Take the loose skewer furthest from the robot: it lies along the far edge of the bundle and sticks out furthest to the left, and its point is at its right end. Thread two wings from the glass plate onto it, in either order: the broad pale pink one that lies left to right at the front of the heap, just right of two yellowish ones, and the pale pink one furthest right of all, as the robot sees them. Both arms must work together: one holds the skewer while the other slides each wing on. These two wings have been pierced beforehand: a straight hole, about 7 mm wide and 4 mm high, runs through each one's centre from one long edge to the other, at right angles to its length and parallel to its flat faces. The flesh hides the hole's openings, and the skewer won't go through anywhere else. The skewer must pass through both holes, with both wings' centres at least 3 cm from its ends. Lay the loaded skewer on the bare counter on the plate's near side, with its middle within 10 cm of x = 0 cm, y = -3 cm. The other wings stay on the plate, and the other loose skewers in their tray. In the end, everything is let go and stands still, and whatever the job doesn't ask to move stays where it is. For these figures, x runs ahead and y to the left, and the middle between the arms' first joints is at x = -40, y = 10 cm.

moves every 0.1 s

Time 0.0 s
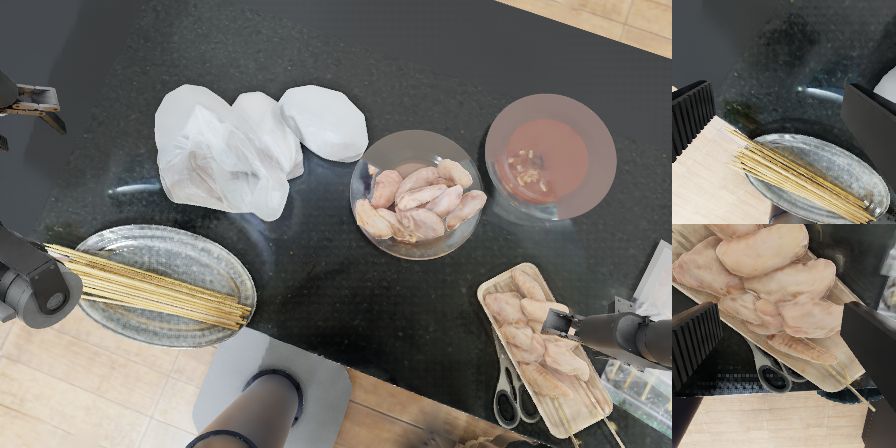C580 R587683241500600495592498460071e589649183 L389670316497600492595505532076e394645270

R497500505500495500500 L499502496499497499500
R496499511500490500500 L498503494499494498500
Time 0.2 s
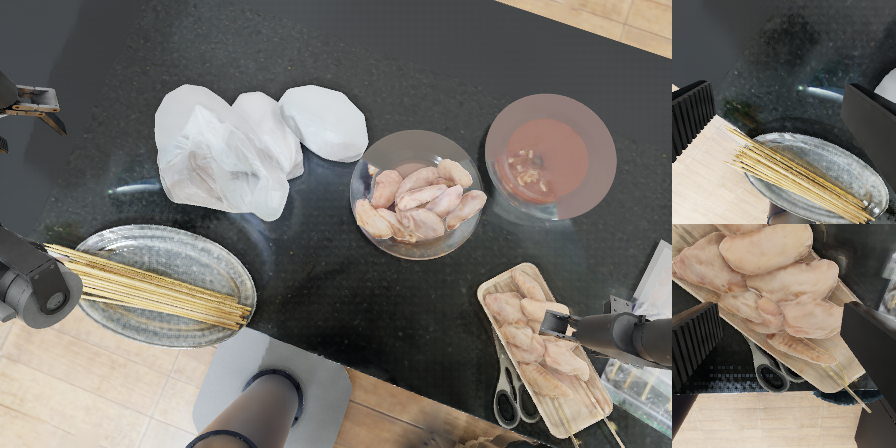C580 R587683242501600495594498465071e589648184 L389670315498600491594505534076e394645270

R492498519500479500500 L496507487497490495500
R489498526500471500500 L494511482496486493500
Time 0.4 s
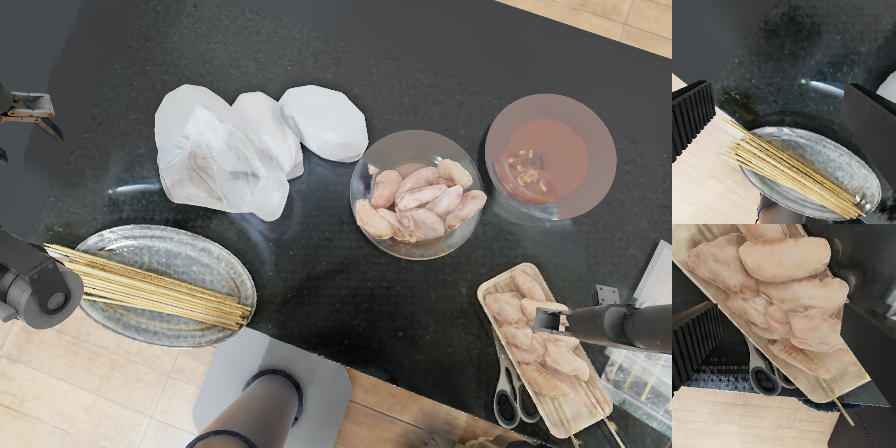C580 R584683246501600495599498485071e590646186 L388672312503599488591502542076e394646268

R486498532499462499500 L492515475494479491470
R483498537499455499500 L490518468492475489470
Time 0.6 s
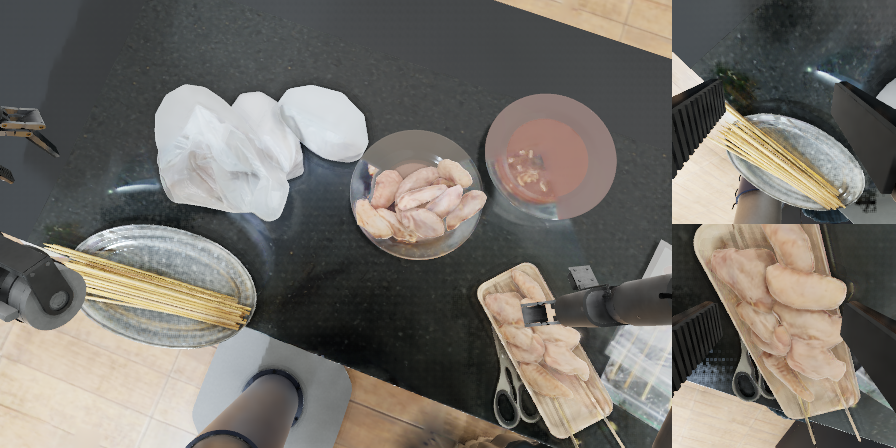C580 R581684253503600494598499518071e590641191 L386676306512598484582499557056e395647265

R482498539499455499488 L487519466492473488480
R483498539499455499488 L486519467492471487500
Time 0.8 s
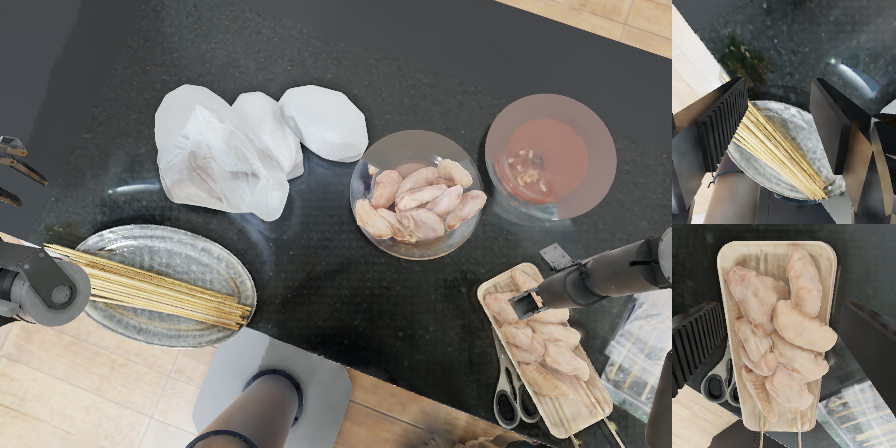C580 R576684260505600494585499552065e589636196 L381681298523595481569498572043e400646263

R482497539499454500490 L493518466491471486505
R481497539499454500500 L496517466491472487500
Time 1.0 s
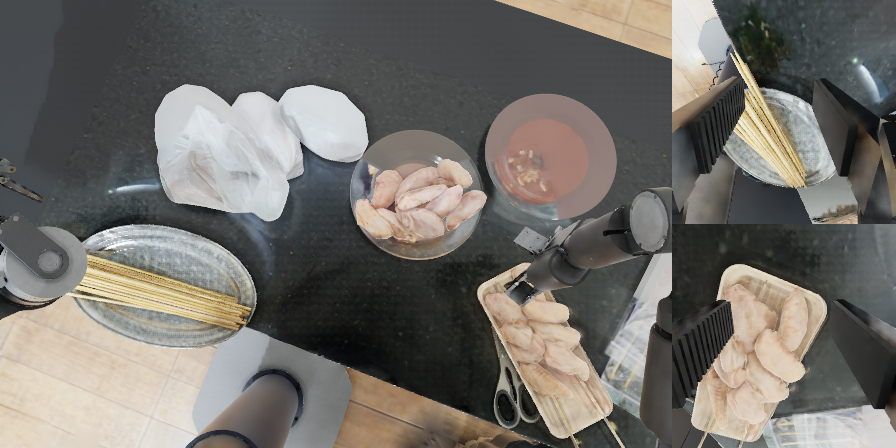C580 R572685268506600494560501580060e588631202 L379685290536591481553497585045e408638264

R481497540499455499500 L495513474493477490500
R481497540499455499500 L495509481495482491500
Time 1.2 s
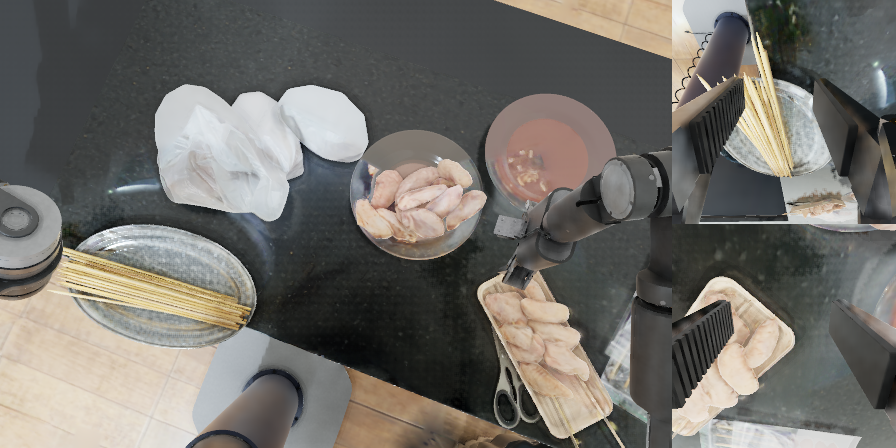C580 R568685276507600495527502596060e585626208 L378688284545587482539499592045e410631268

R481497540500455499500 L494506487497488495500
R481497539500455500500 L497504491497491497500e497491509
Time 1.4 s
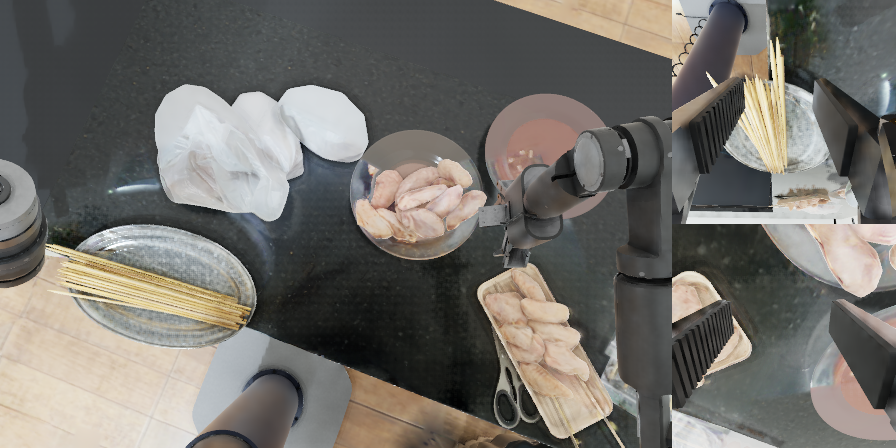C580 R564685284508600498491503600060e581622213 L377689282549585484532500595045e409628271

R484497534499461500500 L500501498499496498500
R486497530499468499500
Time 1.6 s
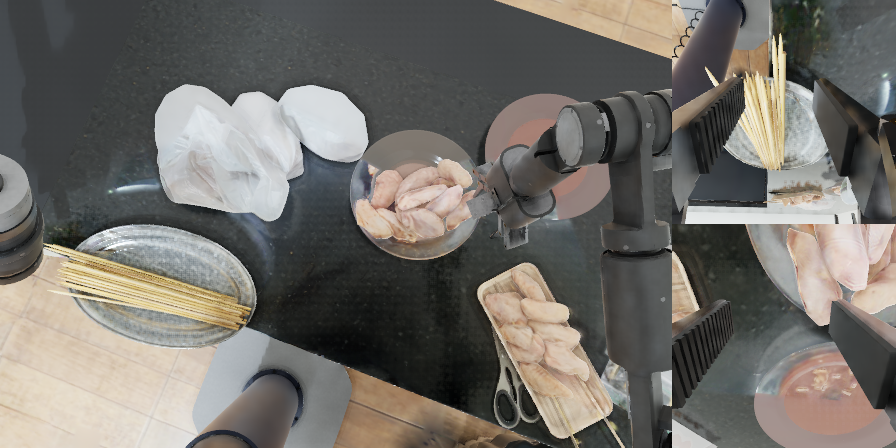C580 R560685291508600499463504593060e578618217 L377689281551585484530500595045e409628271

R490496521500478499500
R495496513501488499500
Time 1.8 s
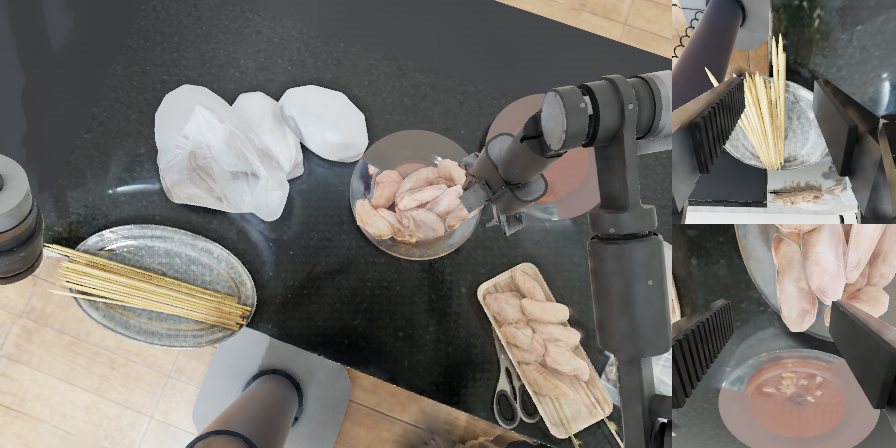C580 R558685294509600500449505586060e575615219 L377689281551585484530500595045e409628271

R499498508501495500500 Le502493503
R501498504 Le502494503
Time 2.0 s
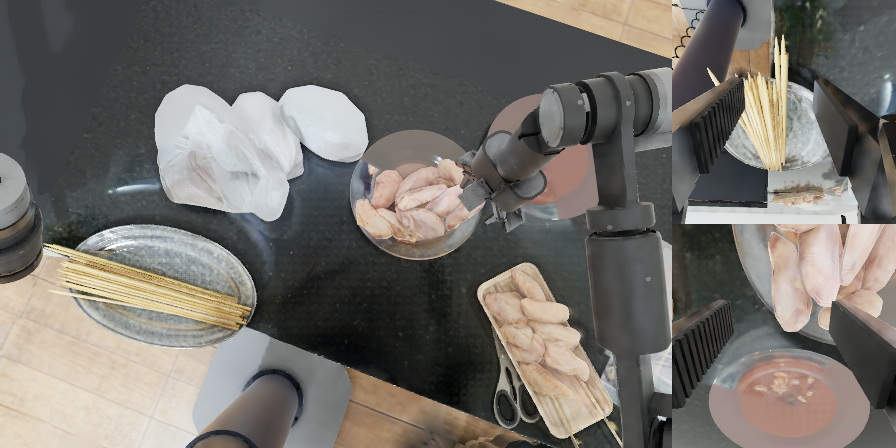C580 R558685295508600500447505585060e575615219 L377689281551585484530500595045e409627272

R502498502
R502498502
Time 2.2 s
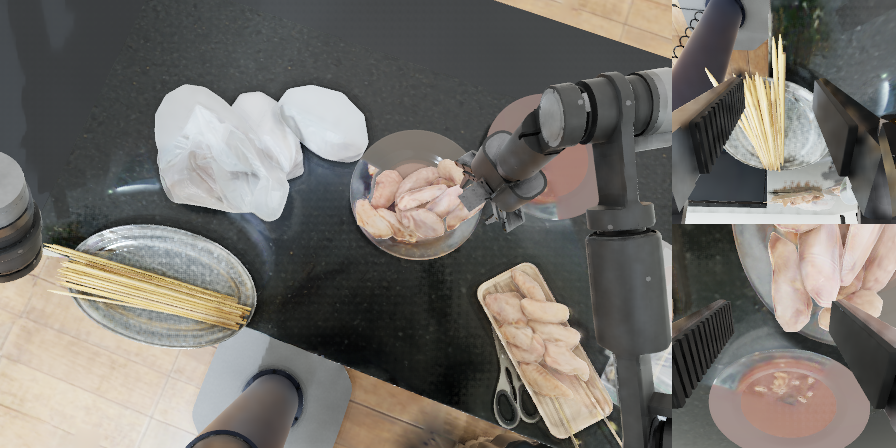C580 R558685295508600500447505585060e575615220 L377689281551585484530500595045e409627272

R503498503
R501499502
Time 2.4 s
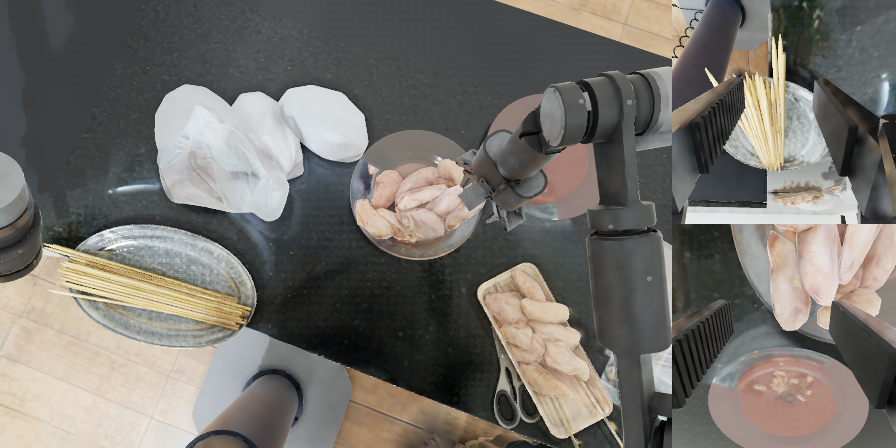C580 R558685295508600500447504585060e575614220 L377689281551585484530500596045e409627272

hold
hold
hold
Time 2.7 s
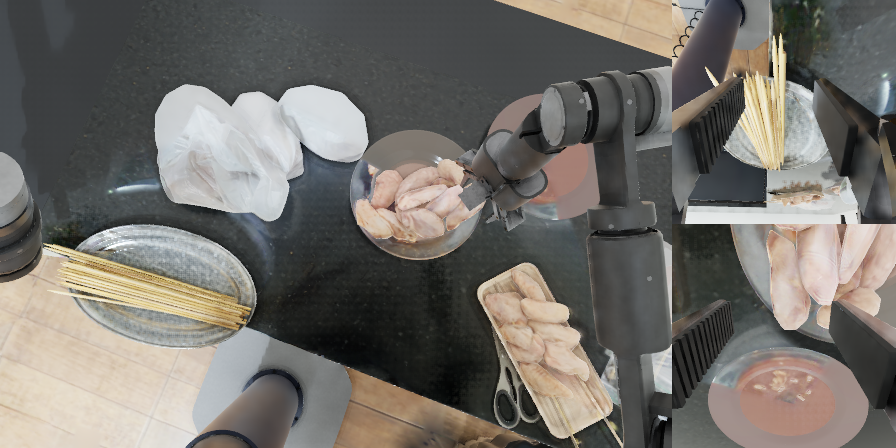C580 R558685295508600500447504585060e575614220 L377689281551585484530500596045e409627272

R505504503500501496485 L502506500500500500472
R509508506500502492485 L504511500500501500472
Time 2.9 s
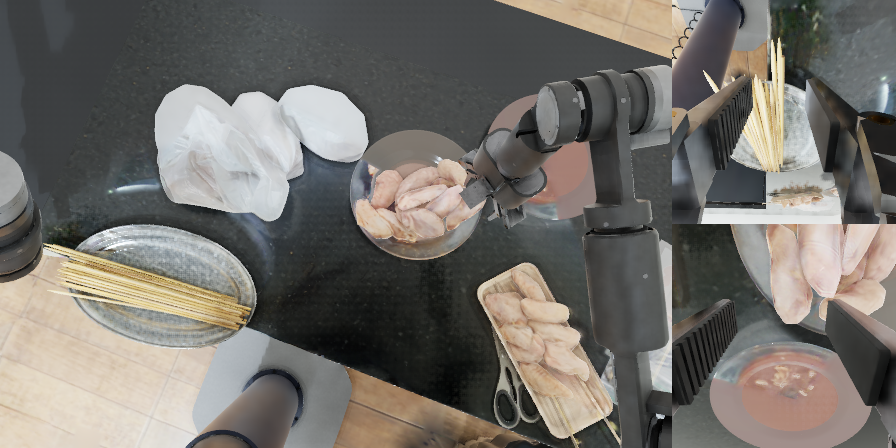C580 R560686296513599500448506585050e573614220 L377691282550585485530500596025e410627271

R510514510500502487489 L507519499499500500482
R513519513501502484500 L509525498
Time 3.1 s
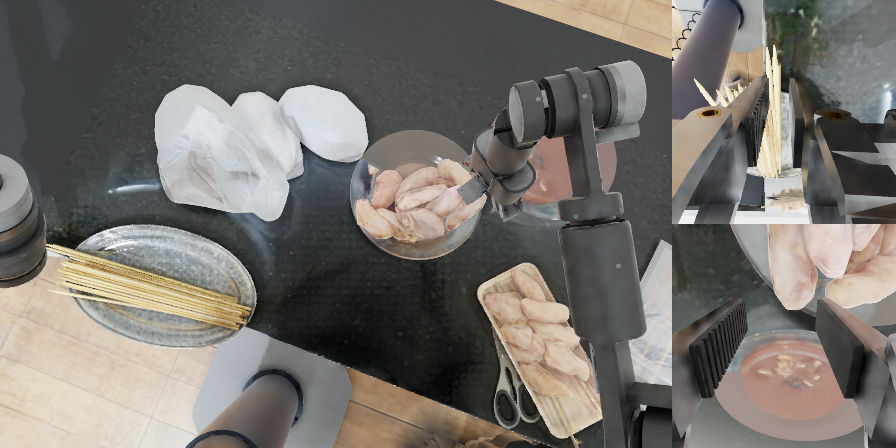C580 R563689299524597501451511587044e569614222 L378695282550585485529500596014e411628270

R505519507500501491500 L509521497
R500518501499500497500 L507516497e507495496
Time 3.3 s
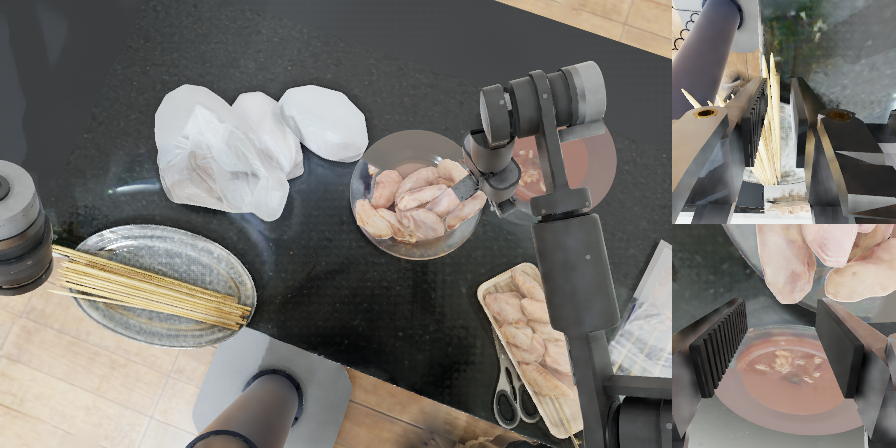C580 R564693300529596501453514587044e566614224 L379700281550585484529500596015e412628268

R499516499 L507513497e508492498
R499513499 L510511498
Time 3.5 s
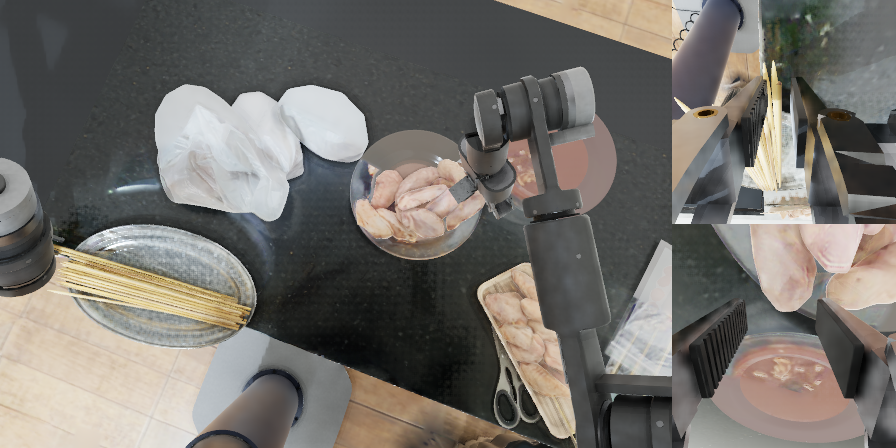C580 R564696300529596500453514587044e565615224 L381702281550585484529501596015e413627268

R499507500 L508509498
R499503500 L507507498501501500500
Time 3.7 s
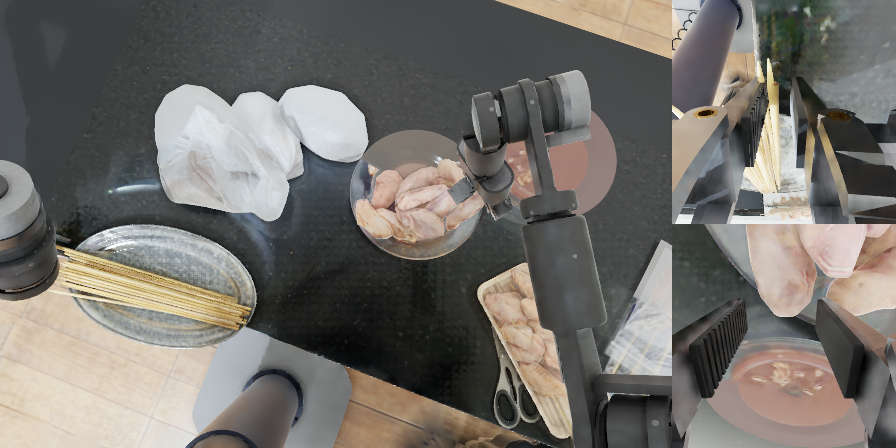C580 R564697300529596500453514587044e564615224 L382704281550585485529500596015e414627267

L504504499
L502501499e501495503
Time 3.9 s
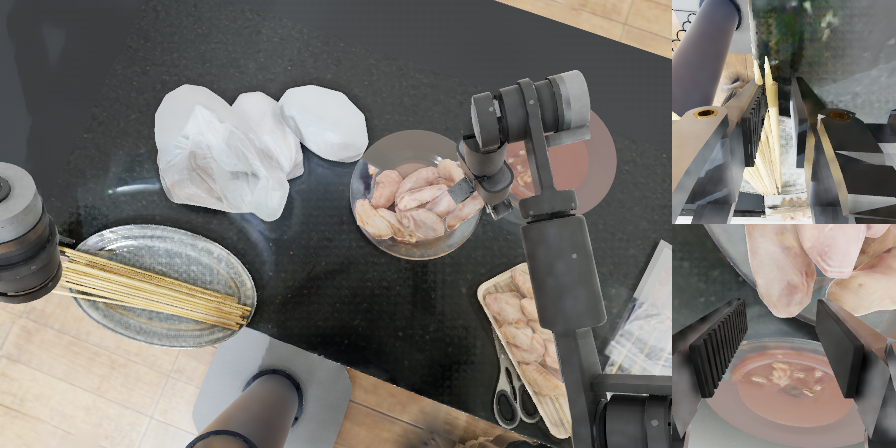C580 R564697300529596500453514587044e564615224 L383705280550585484530500595015e415626266

L500500500500500500485e500495504
L501499501500500499485
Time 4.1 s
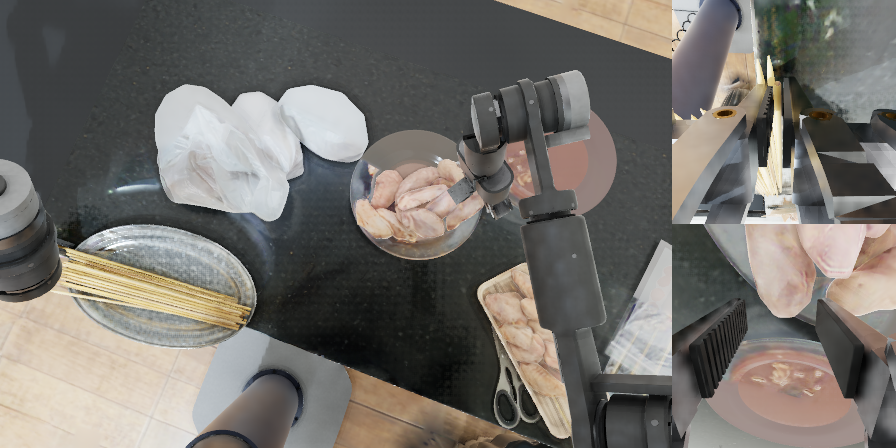C580 R564697300529596500453514587044e564615224 L383705280550585485530500595004e415625267

L500500500500500500495
hold
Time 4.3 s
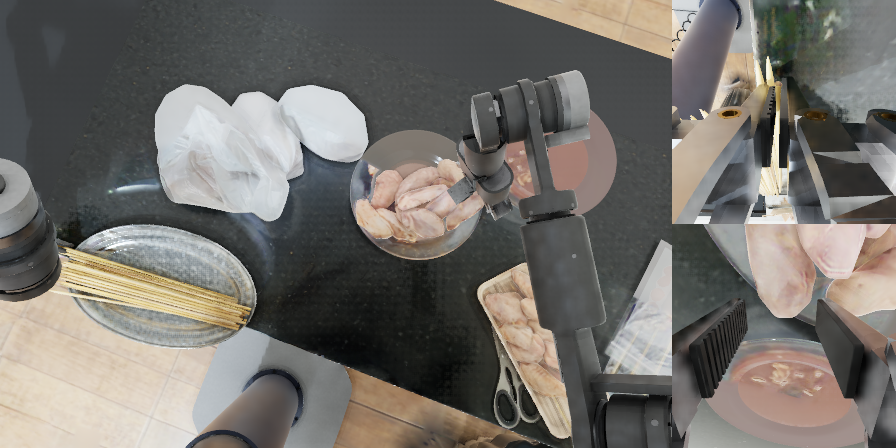C580 R564697300529596500453514587044e564615224 L383705280550585484530500595003e415625267

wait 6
R499500499
R498501499
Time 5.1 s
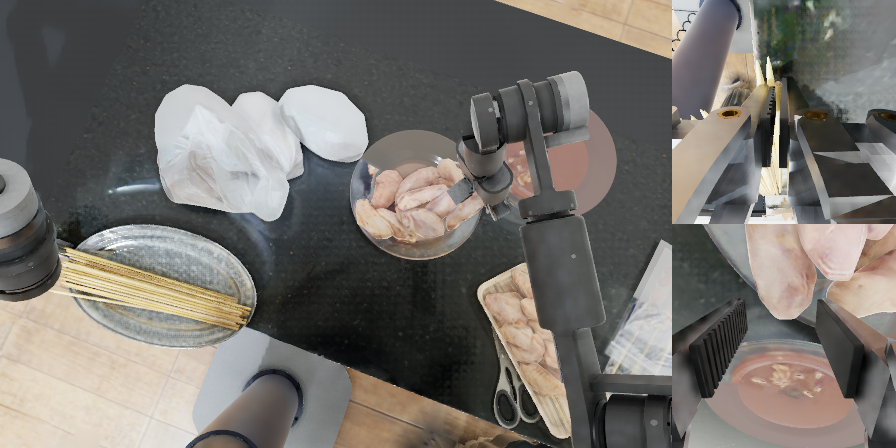C580 R564698300529596500453515587044e564615223 L383705280550585484530500595003e415625267

R498501499
R499501499
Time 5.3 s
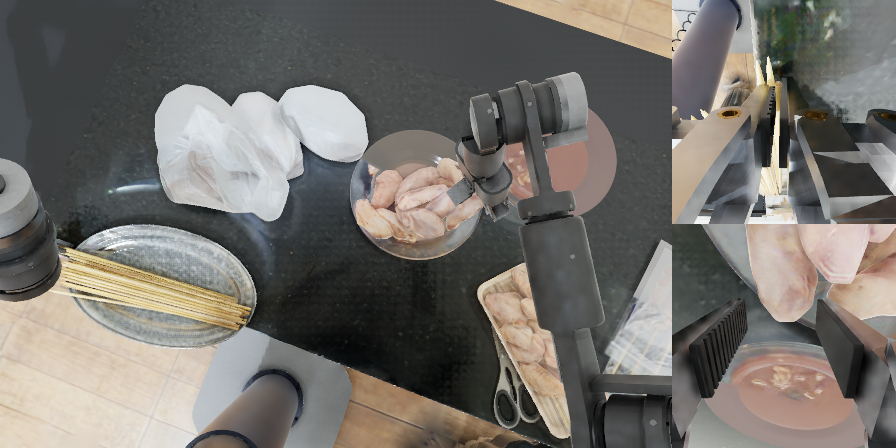C580 R564698300529596500453515587044e564615223 L383705280550585484530500595003e415625267

R498501500
R499502500
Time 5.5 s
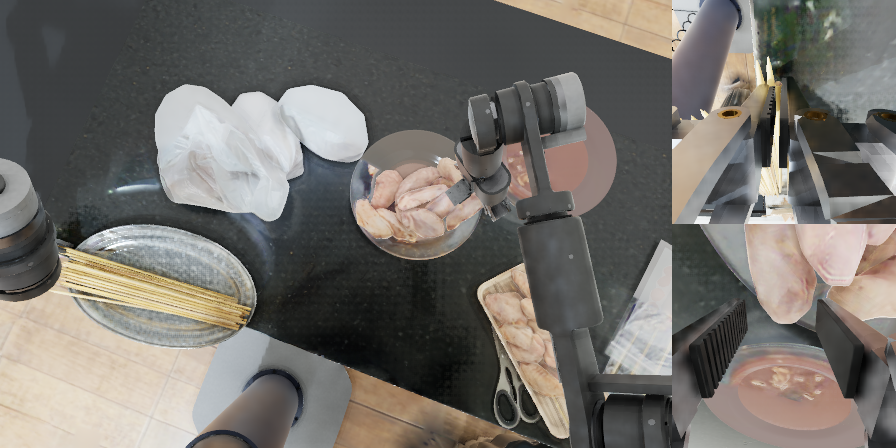C580 R564698300529596500453515587044e564616223 L383705280550585484530500595003e415625267

R500502499
R500502499
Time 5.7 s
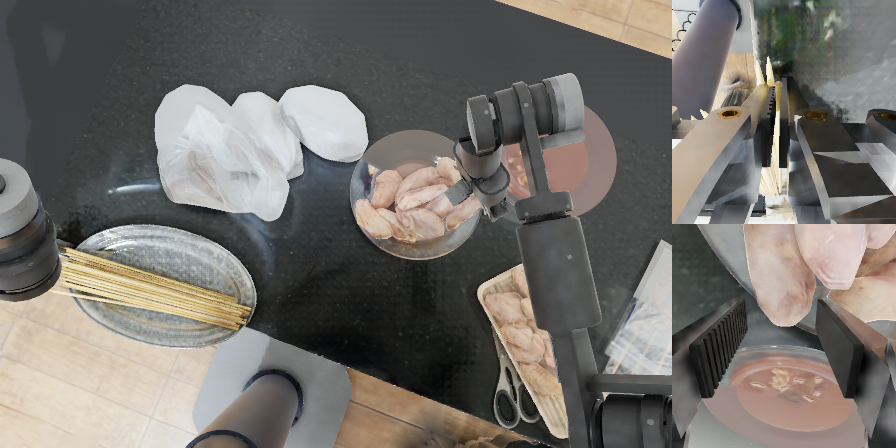C580 R563699300529596500453515587044e564616223 L383705280550585484530500595003e415625267

R500503500
R500503500
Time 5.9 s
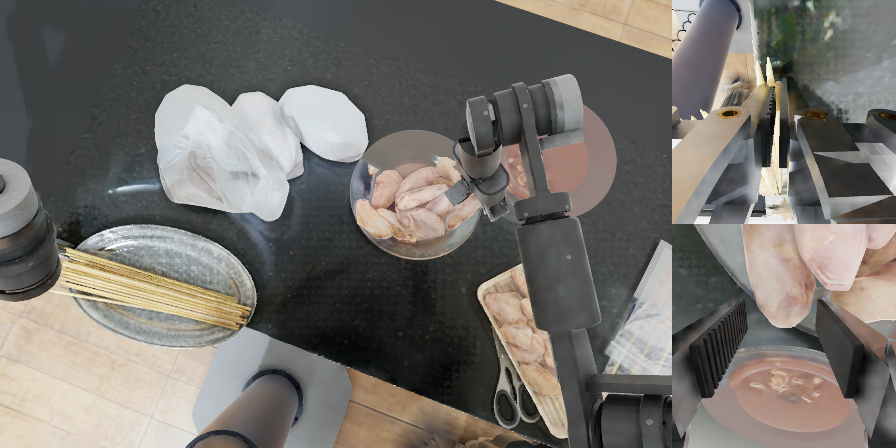C580 R563699300529596500452515587044e564616223 L383705280550585484530500595003e415625267

R500502499
R500502499
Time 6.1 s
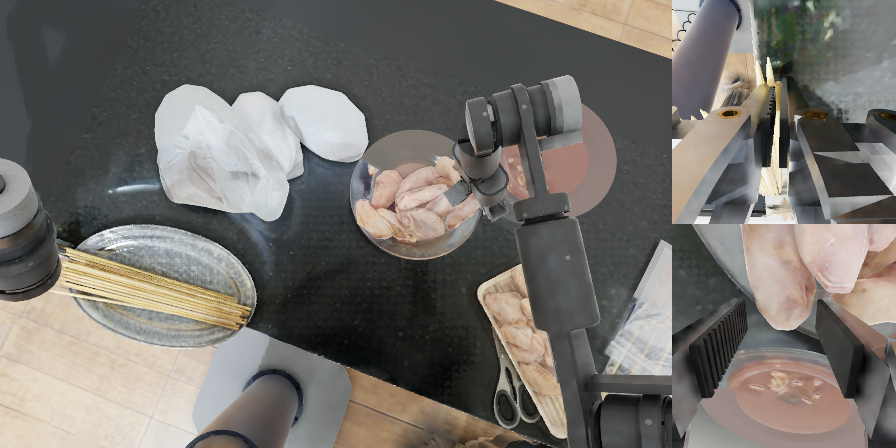C580 R563699300529596500452515587044e564616223 L383705280550585484530500595003e415625267

R501503500
R500502500
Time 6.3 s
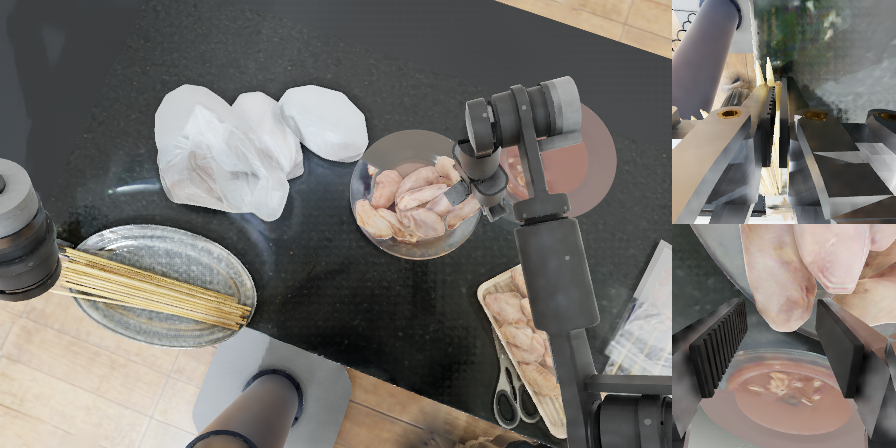C580 R563700300529596500453514587044e564616223 L383705280550585484530500595003e415625267

R500502500
R500502500
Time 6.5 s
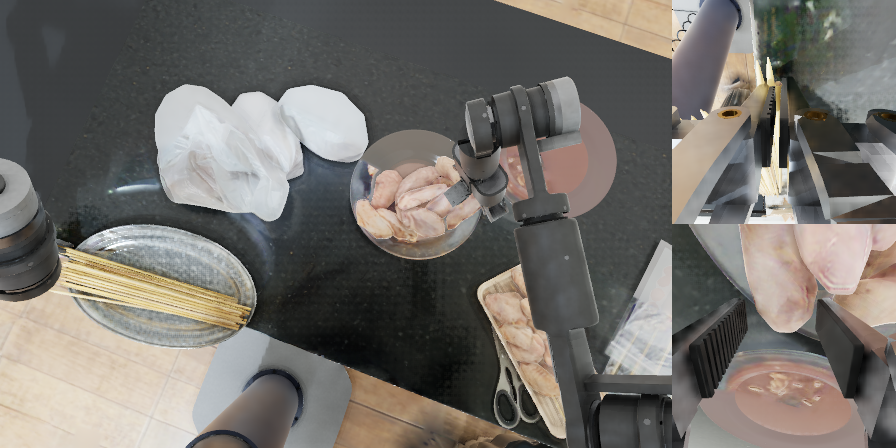C580 R563700300529596500453514587044e563616223 L383705280550585484530500595003e415625267

R500502500
R500500500
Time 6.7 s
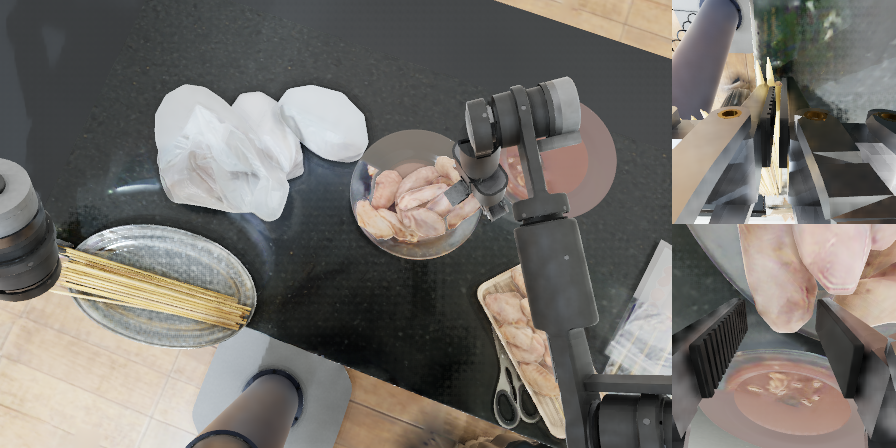C580 R564700300529596500453514587044e563616223 L383705280550585484530500595003e415625267

R500500500
R500500500
